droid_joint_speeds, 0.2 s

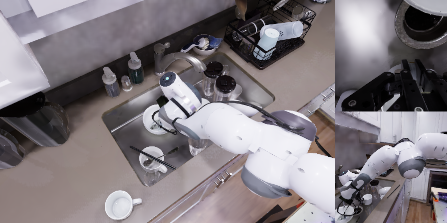R joints 29 82 -38 -58 24 125 107, 722 15 -118, -6 -35 -93, 98 -20 1, 14. Camera 288 442 841, 44 -30 -85, -56 -83 0

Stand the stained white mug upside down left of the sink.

[0.02, -0.07, 0.02, -0.05, -0.04, -0.02, 0.03, 1.00]
